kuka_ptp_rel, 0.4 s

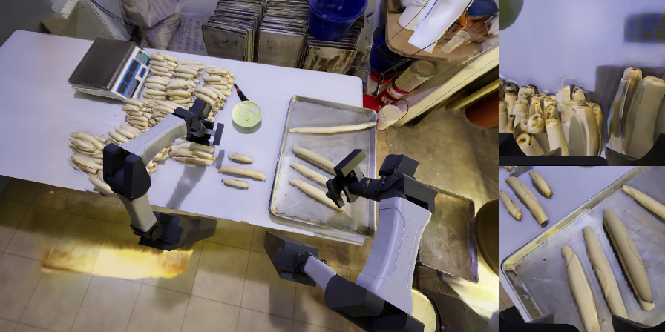R joints -18 87 84 -76 -30 -66, 283 -345 192, 31 42 -85, 78 -63 -2, 74. L joints -14 121 96 -51 -12 78, 456 268 72, 28 14 -95, -96 4 -28, 56. Camera 113 -75 794, 30 7 -95, 21 -98 -1

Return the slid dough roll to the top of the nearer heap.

R: GRIP(74.0)
L: PTP_REL {A1 -0.05, A2 0.29, A3 0.52, A4 -0.61, A5 -0.01, A6 -0.04}
L: GRIP(48.6)
